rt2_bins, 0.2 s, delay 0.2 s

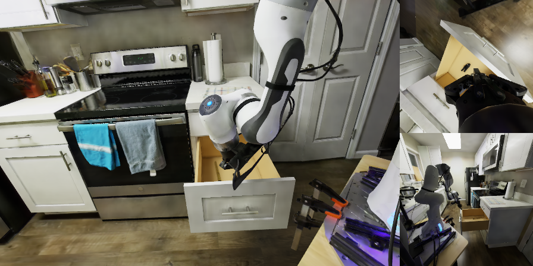R 449 100 -144, 8 -47 -88, 13 88 -45, 1. Camera 59 607 321, 69 -58 -44, -67 -74 -7

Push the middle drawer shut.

0 118 138 121 122 132 137 251
